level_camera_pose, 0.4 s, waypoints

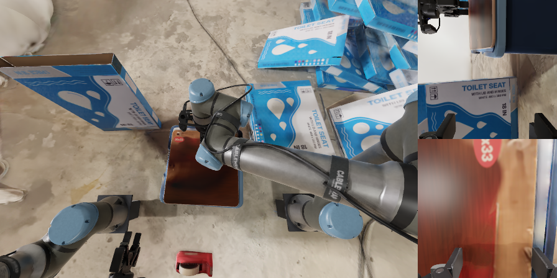R -17 664 235, 0 99 -12, 4 12 99, 80. L -274 638 -143, 5 27 96, -2 96 -27, 88. Camera 968, 0 94 33, 100 0 0
R496666309500599488504512599080 L431659214505527596498596473088

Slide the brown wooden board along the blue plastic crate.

R495666305500599487504513599080 L431659214506527596498596473087
